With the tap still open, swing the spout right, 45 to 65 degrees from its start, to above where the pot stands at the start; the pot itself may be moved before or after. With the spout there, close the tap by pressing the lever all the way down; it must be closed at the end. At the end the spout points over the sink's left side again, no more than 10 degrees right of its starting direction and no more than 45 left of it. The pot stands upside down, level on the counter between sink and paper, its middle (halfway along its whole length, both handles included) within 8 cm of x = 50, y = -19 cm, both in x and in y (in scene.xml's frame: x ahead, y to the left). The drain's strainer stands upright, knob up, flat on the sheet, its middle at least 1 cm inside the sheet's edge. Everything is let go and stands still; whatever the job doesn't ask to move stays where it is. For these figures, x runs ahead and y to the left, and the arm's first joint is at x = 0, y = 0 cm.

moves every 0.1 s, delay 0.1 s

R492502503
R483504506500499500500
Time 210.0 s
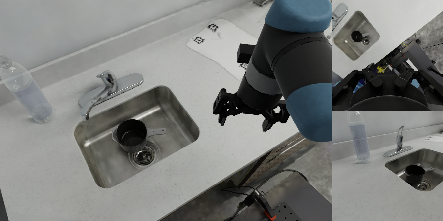C559 R548637319498600497599501485085

R463509513500497500488
R445514519500495500488
R426518525501493500478
R412522529501492500479
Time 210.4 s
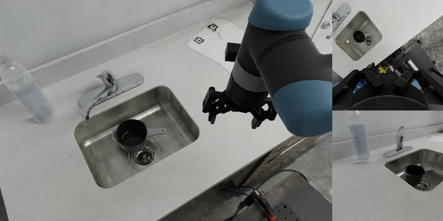C559 R541638322499600497599501487079

R403524532501492500479
R398526533501492500481
R396527534501492500479
R394527534501491499480
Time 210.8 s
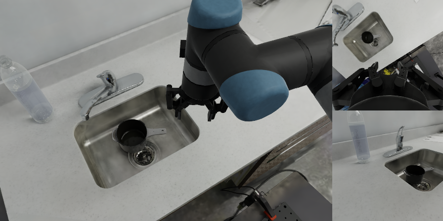C559 R516644331499600498600501494053

R394527534501491499480
R394527534501491499480
R394528534501491499480
R394528534501491500480
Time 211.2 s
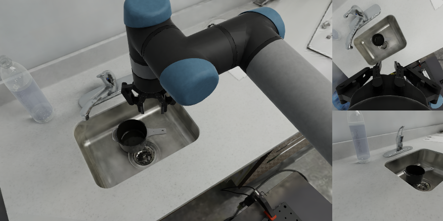C559 R494649338499600499600501501037

R395528534501491500479
R395528534501491500480
R398529534500491500480
R400530533500492499481
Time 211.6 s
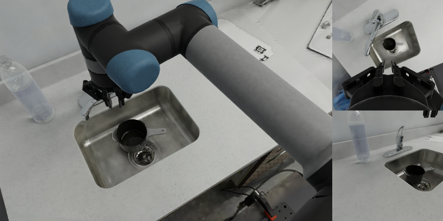C559 R469655347499600500600501508017

R414535530500491499488
R427541527500491499488
R444548524500491499500
R458554522500491499500
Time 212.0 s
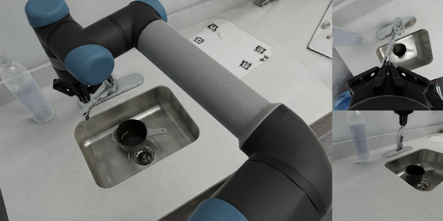C559 R446664356500600500599500516001

R475550516500490500500
R488543510500489500500
R510531500500486500500
R527522492500483500499
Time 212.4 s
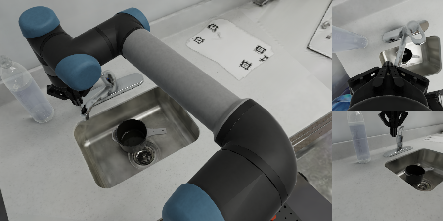C559 R440674360500600501597500525001

R545514489499479499499
R557508487499477499499
R565505491499475499499
R569504495499474499499
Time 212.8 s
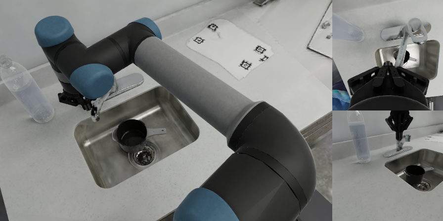C559 R449677358500600500592500539001

R571503502500474500499
R571503508500473500499
R562502511500476500499
R554502512500480500499
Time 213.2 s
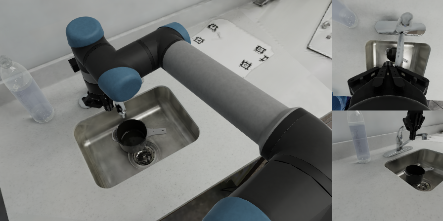C559 R467677358500600501580500560001

R538502509499486499499
R525502506499491499499
R514502503499495499499
R508502501
